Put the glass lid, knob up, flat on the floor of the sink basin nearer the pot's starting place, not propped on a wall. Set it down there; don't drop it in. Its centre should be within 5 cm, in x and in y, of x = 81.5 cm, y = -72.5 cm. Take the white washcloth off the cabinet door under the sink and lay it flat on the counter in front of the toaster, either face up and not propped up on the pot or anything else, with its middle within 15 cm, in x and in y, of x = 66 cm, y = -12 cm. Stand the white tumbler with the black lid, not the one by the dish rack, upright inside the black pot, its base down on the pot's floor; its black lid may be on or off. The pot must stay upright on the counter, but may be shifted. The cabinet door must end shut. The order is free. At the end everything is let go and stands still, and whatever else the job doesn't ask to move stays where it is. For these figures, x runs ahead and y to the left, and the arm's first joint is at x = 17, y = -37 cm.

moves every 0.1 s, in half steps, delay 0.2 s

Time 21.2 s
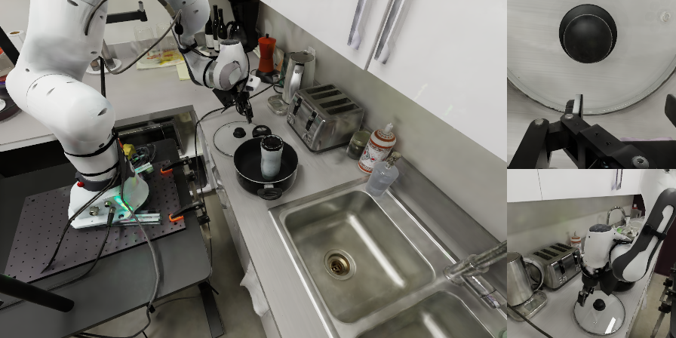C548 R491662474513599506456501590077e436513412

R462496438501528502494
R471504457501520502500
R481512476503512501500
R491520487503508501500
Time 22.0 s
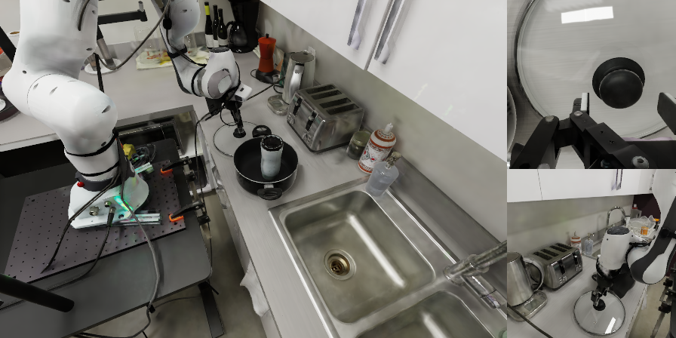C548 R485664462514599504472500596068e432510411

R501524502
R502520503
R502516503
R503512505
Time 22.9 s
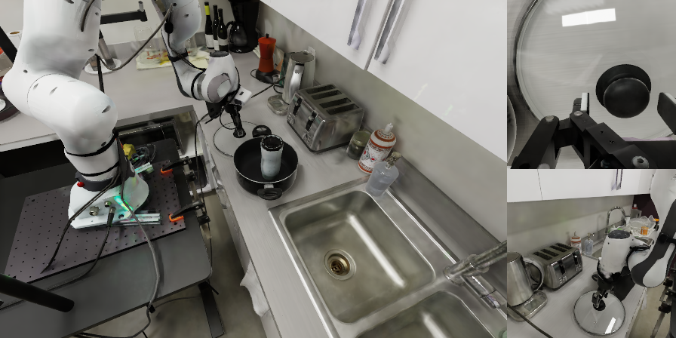C548 R484667461514599504473500596068e433512413

R499506506
R499502503
hold
hold
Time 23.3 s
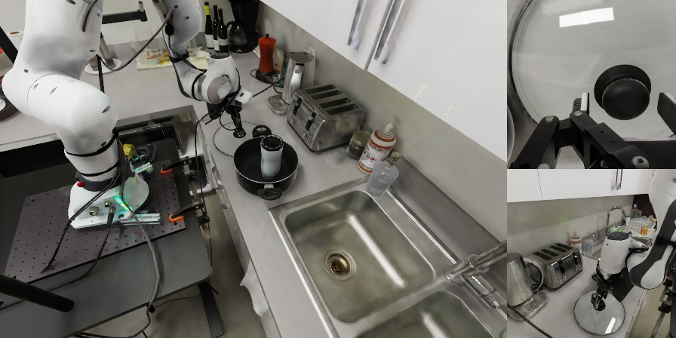C548 R485669462514599504475500597068e434513414

hold
hold
hold
R500498500498500501460
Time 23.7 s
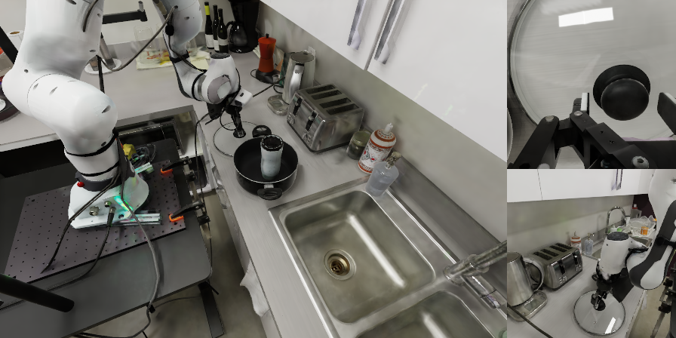C548 R485669462514599504474500597068e434513414

R500498500498500501460
R499498498498500501460
R499498498498500501460
R498498497498500501460
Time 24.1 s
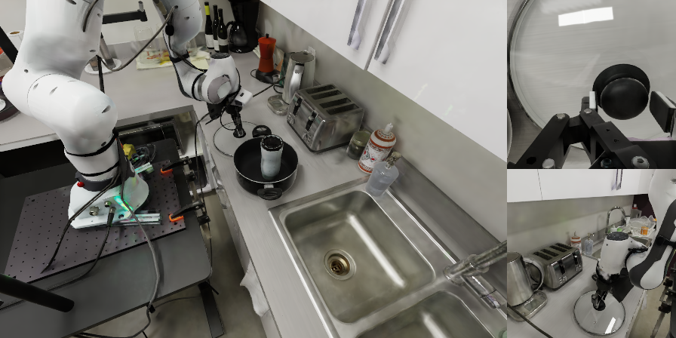C548 R485669462514599504474500596050e434513414

R498498497498500501460
R498498497498500501460
hold
hold
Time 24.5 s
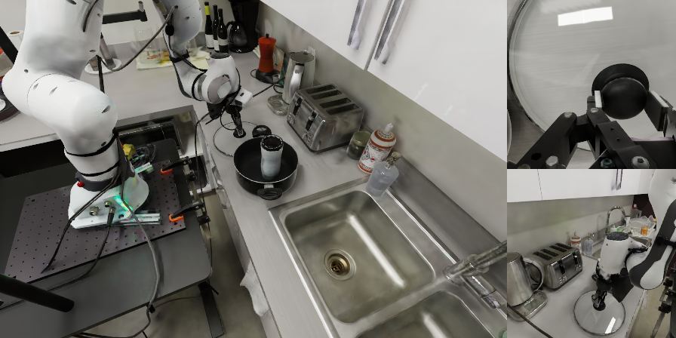C548 R485669462514599504474500596045e434513414

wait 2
R492494503
R485490510
R469480529
R452468547
R444452563
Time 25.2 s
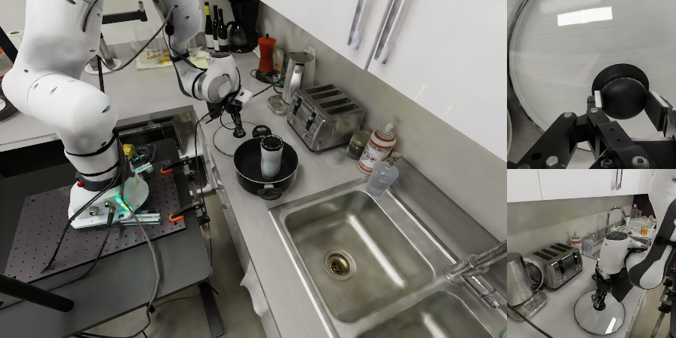C548 R484668463513599503473500596045e433513414

R444436570503504498490
R463398562504506495490
R481366550505506494490
R502330530505506494490
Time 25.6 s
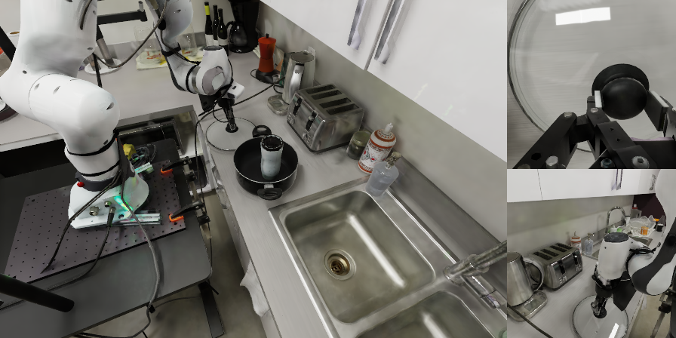C548 R475665470511599502471502596045e427510414

R511308516507506495490
R528308488505506497490
R538316464505504497490
R558338429504504495490
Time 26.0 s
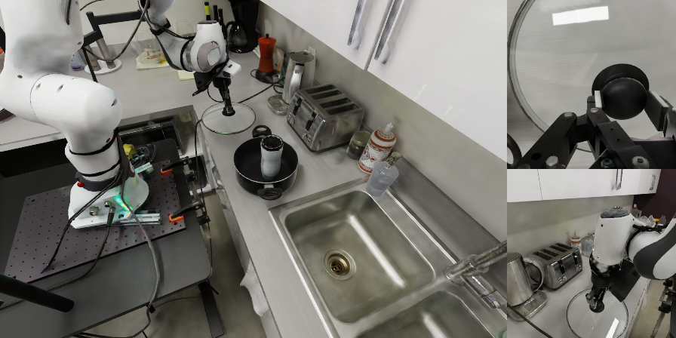C548 R473645476511599502472502596045e420501406

R572358404504500495490
R586384382504500495490
R593402368505500494490
R592426359505500494490
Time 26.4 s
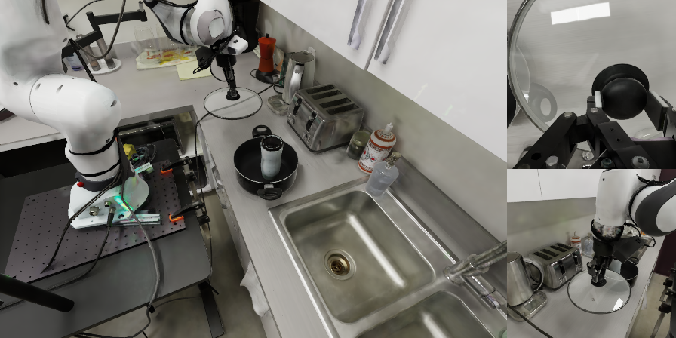C548 R481623468511599501475502597045e418491390

R588444352505500494490
R583460348504500492490
R580470345503500493490
R580476345504500492490
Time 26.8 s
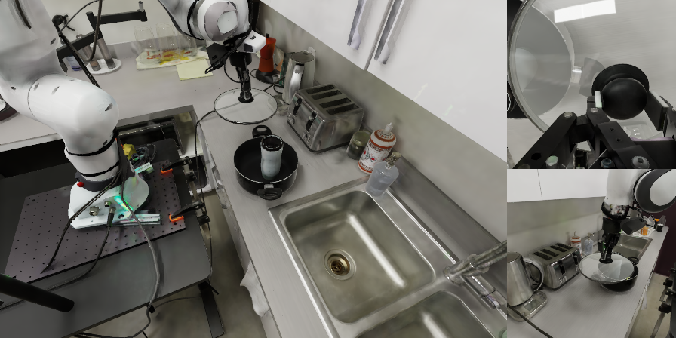C548 R495615446510599502476501597045e417486376

R583478346504500492490
R587480348506500491490
R589480351505500489490
R590480353506500488490
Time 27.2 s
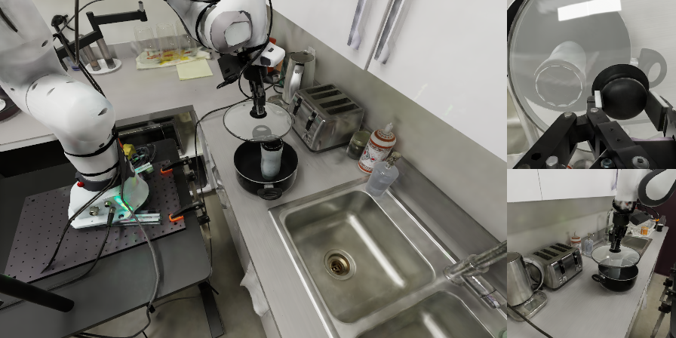C548 R507614421509600501477502597045e417485368

R592480354506502488490
R594480355508502490490
R599482354505502489490
R608482353504502488490
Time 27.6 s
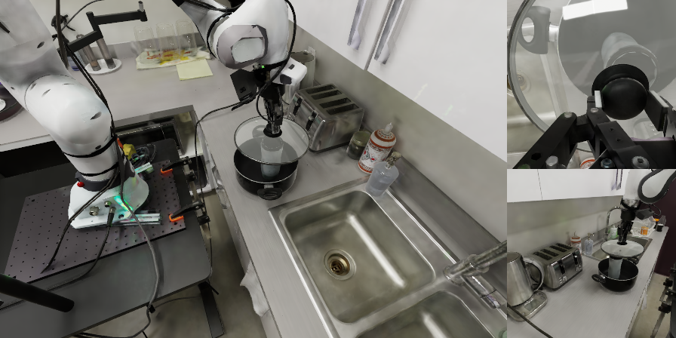C548 R517613396509600501478501597045e418485363

R614486349499504488490
R618490346498504489490
R620492342496504491490
R618508346495502493490
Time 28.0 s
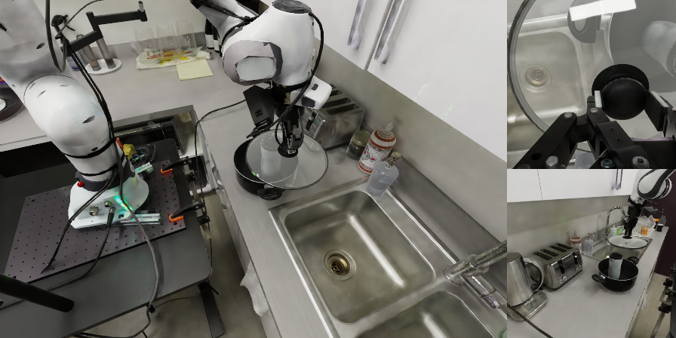C548 R527612374510599505479497598045e422486362

R617520349494502495490
R613550361491502494490
R611576372491502494490
R607608390492502496490
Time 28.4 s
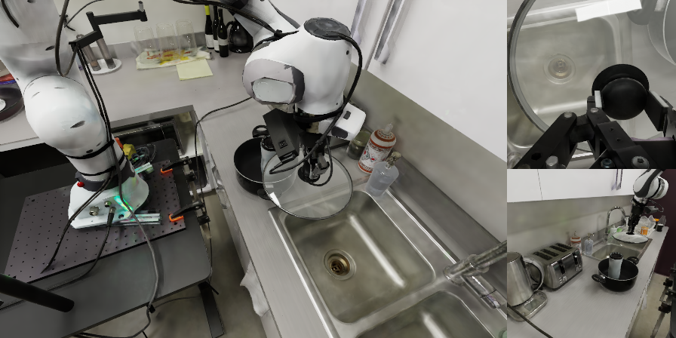C548 R539614352512599507480496598045e432490365

R606632400492502496490
R607646409492500496490
R612654416491500494490
R618656431490502492490
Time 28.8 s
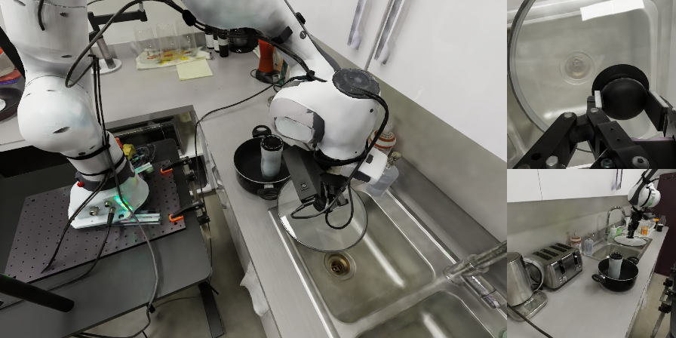C548 R549629338510599507480495598045e450500368

R621654446490502490490
R624654468490502490490
R625654484492502488490
R621654492493504490490
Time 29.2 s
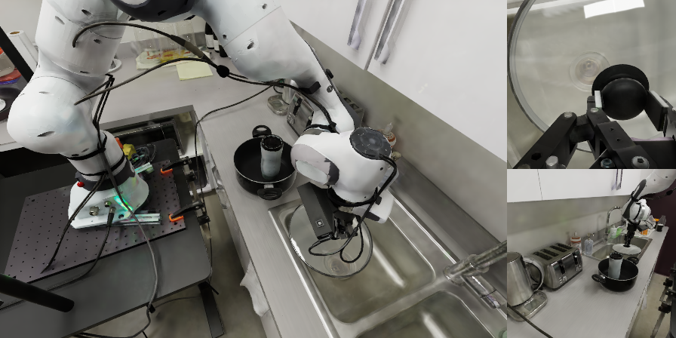C548 R559653332509599506480496598045e467518366

R615654494493506490490
R600654487492506488490
R585654483492508488490
R568650475494508487490
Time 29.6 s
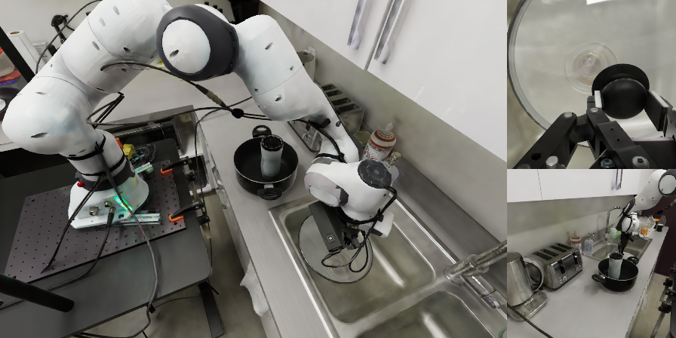C548 R570676335508599506478496597045e478540364

R556644471494508487490
R550620470494508487490
R547598470494508487490
R546568471492506488490
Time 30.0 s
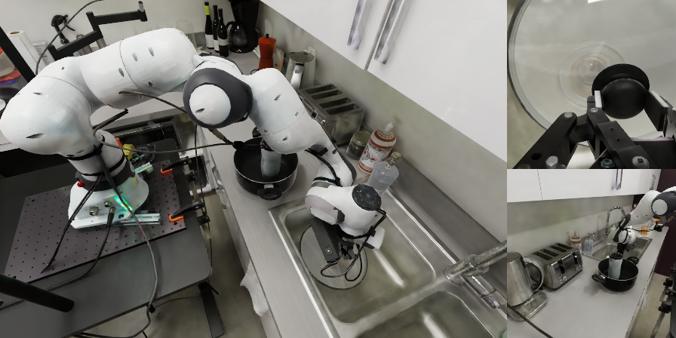C548 R574698336508599506478496597045e482561362

R545546474492506488490
R542528473492506488490
R538520474493506490490
R531516474493506490490
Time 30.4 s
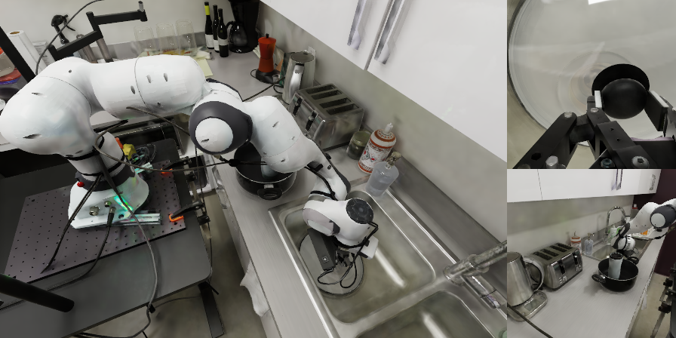C548 R575710336509599506478496598045e482574359

R523514474493506493490
R520512476493506493490
R517510476494506495490
R517508476494504495490
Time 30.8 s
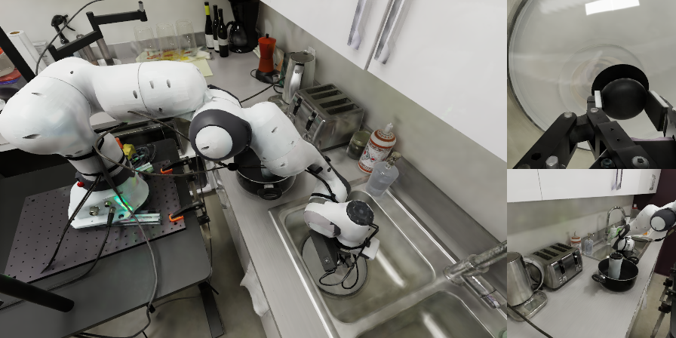C548 R577711336511599506479496598045e481577359

R517508476494504495490
R516506477494506495490
R514506478494506495490
R511504485497504495490
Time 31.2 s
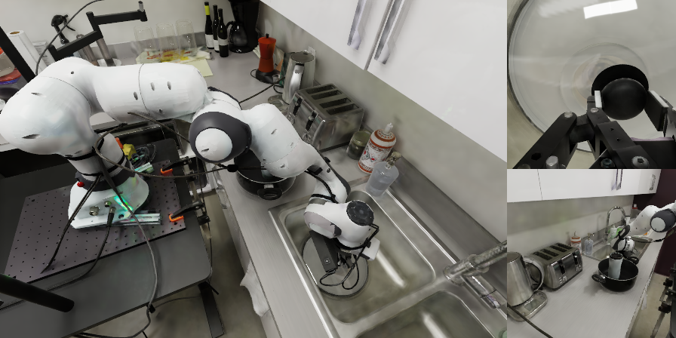C548 R578712335511599505479497598045e481578358

R509502492
R505500497
hold
hold
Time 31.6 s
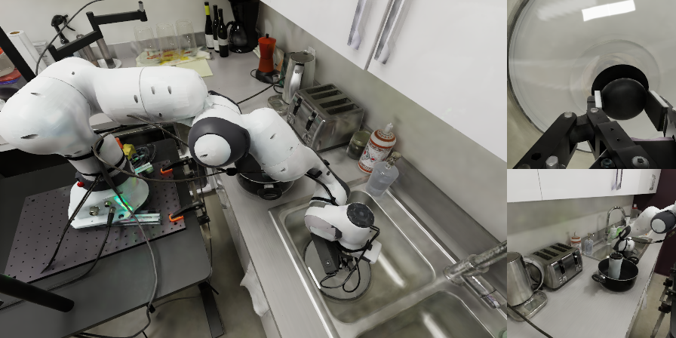C548 R579712333513599504481499598045e481580357

hold
hold
hold
R498500501498500501524
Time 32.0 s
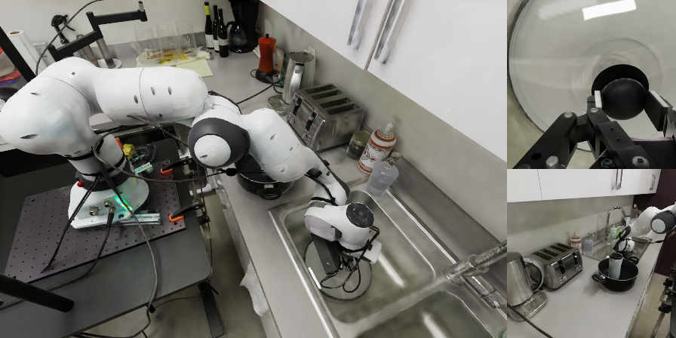C548 R580712333514599503481499598045e481580357

R498500501498500501524
R498500501498500501524
R495502503498500501517
R494504502499500503509
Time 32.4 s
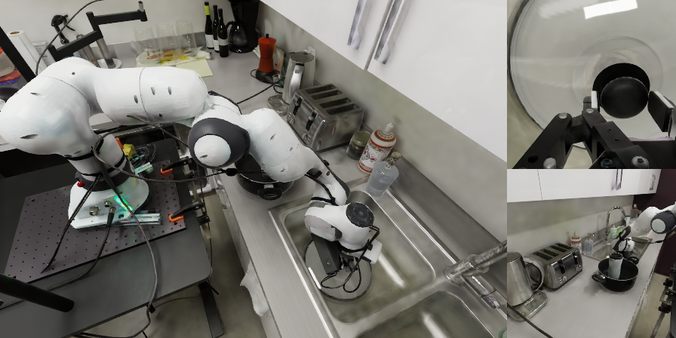C548 R580712332514599503481500598056e481580357

R494504502
R493504500
R492504498
R493502497
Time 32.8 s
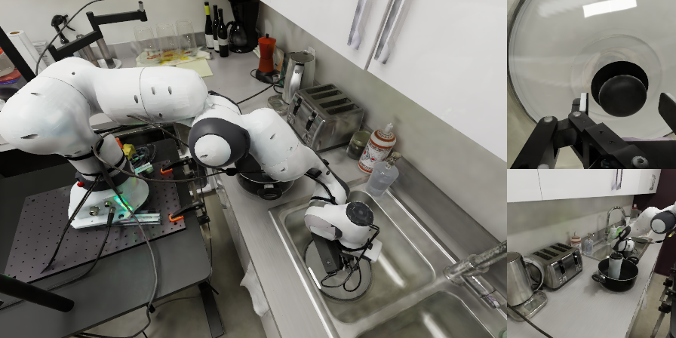C548 R580712333514599503481500598070e481580357

R494500499
R496500498
R496498501
R494482499
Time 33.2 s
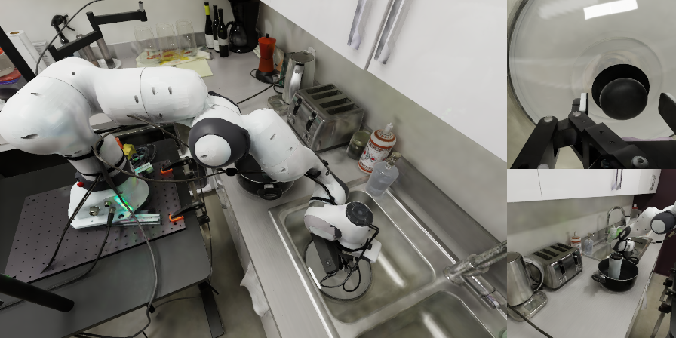C548 R580713333514599502481500598070e481580357

R491466497
R480420489
R470376484
R451342478502512503500
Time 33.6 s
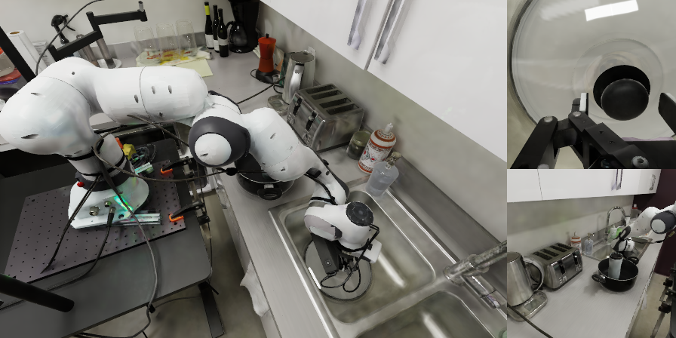C548 R580712332513599502481500598070e481578357

R430324476504522509500
R403324472504538517500
R380334474505552521500
R363358470509560523500
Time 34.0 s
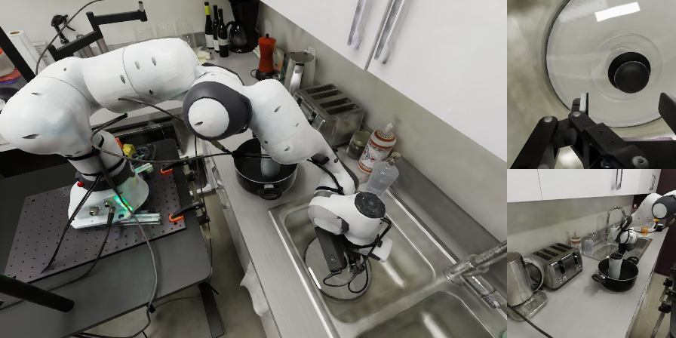C548 R577693325512599500489502599070e482560358

R352380468510564522500
R339416460514568520493
R333442452515570519493
R328464448517570515489
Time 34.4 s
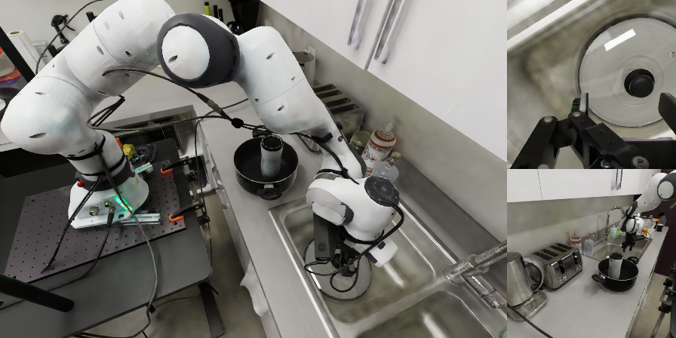C548 R562673317501600498518501598069e478539361

R330474447519572514495
R334480449520572511491
R338480449521572510495
R344480450520572508490
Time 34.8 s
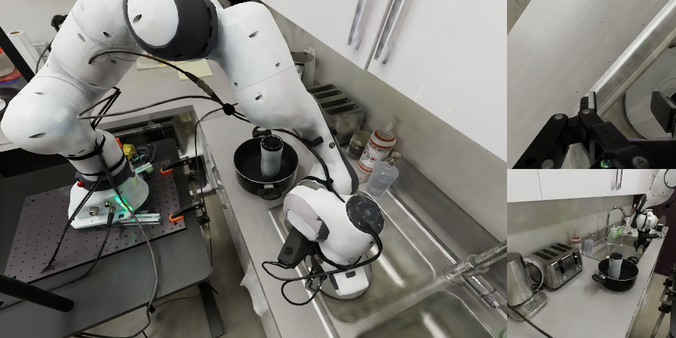C548 R538669304492600504552501585057e473528358

R349480451520572508495
R363494456523566506491
R377510463525560505495
R399544473531548503500
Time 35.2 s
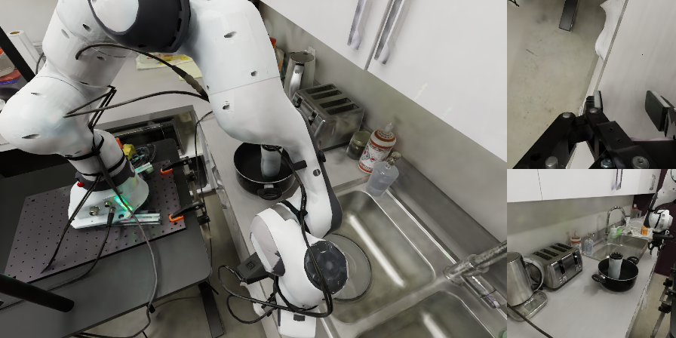C548 R513668291487598513580502560046e470523351

R418572479533540502500
R445614487538528498500
R466648489541518496500
R492668496545512491500
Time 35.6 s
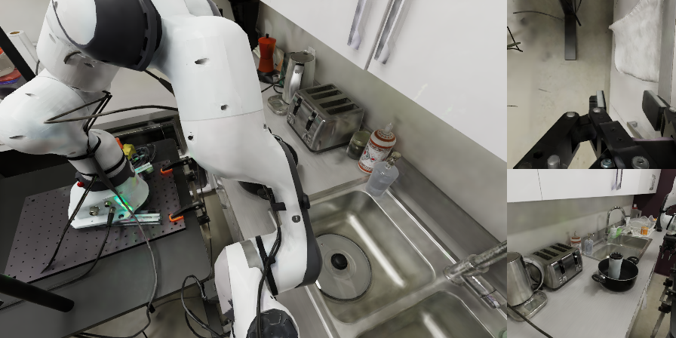C548 R494673285488595529593500538042e468525339

R508678497545510488500
R533670506544512479500
R552658513541514474500
R574640522539518468500
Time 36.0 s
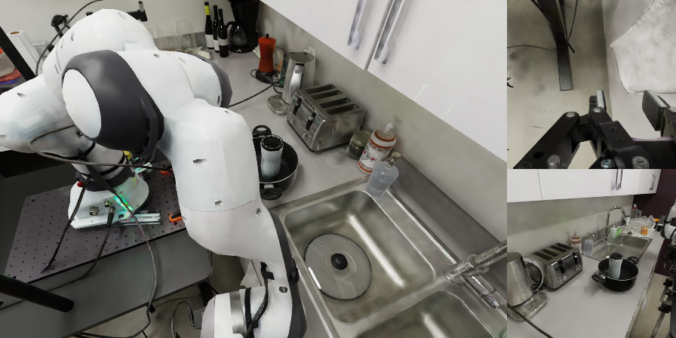C548 R488693284490587549596495528042e469542322

R587626525535520466500
R595606525529520465500
R595592525523520467500
R592572521518516470500
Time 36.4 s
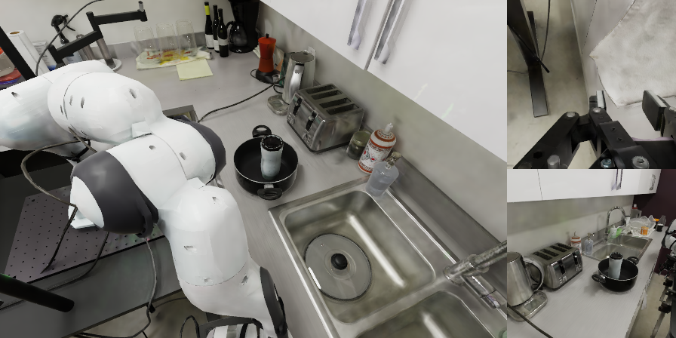C548 R493714287503577564597482517042e465564310

R590558521512514472500
R581540515509512477500
R573526511506510481500
R561514504504508485500
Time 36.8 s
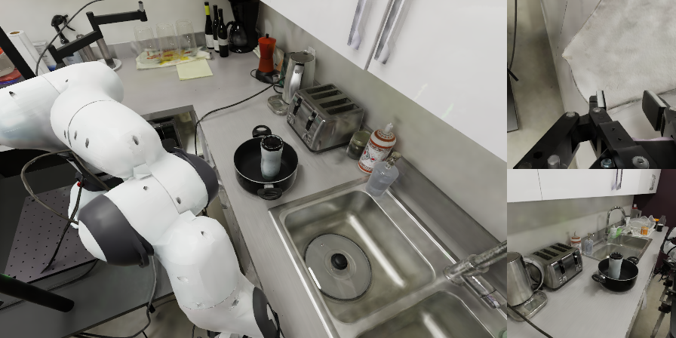C548 R501725292514571569596472510042e461578307

R554506501504508488500
R547502502505508489500
R543500502505508489500
R537500501503508491500e484512487
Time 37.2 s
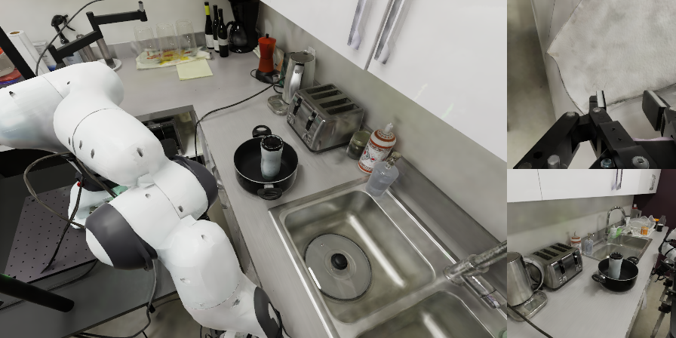C548 R506728293516570569595470509042e460583307

R533498502503508491500e484510487
R529498500503508491500
R526500499502506492500
R523500499503504493500
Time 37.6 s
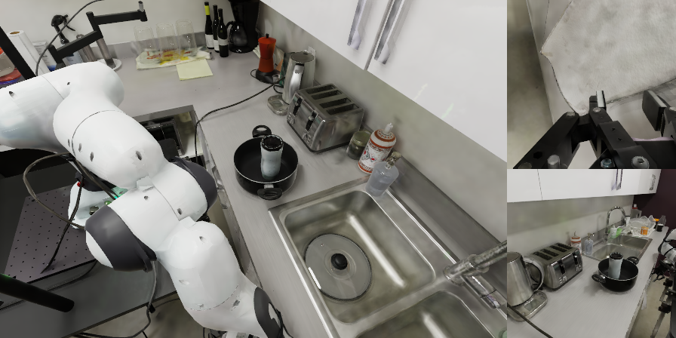C548 R508728294518569570595468507042e460584307

R523500499501504494500
R518502498501504494500
R511502495
R505502497
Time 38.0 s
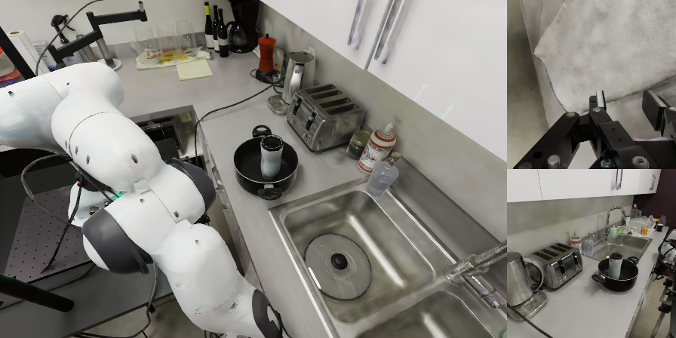C548 R511727294520568570594467506042e459585306

R503502498
hold
hold
hold
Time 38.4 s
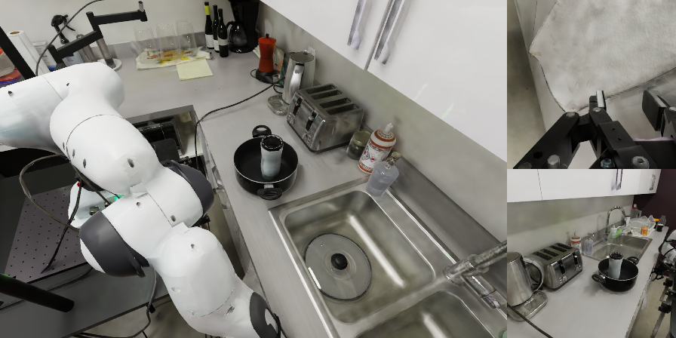C548 R511728293522568570594465504042e458585305

hold
R500500507
R500502510
R496504519
R493506529
R490508538
R487508545
R487508545
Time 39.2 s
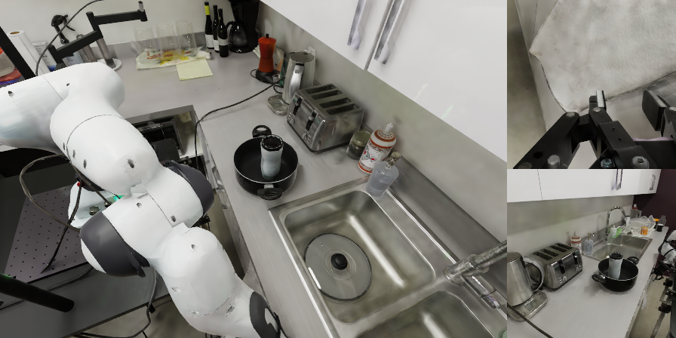C548 R511729294522568570594466504042e458586306

R488510542
R486514546
R485520549
R484526550
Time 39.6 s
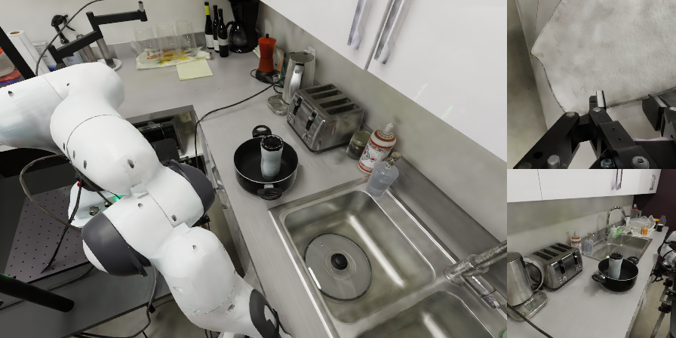C548 R510731296522569569594466504042e458586306

R483534553
R481538554
R481540554e497524507
R484536547e497522507
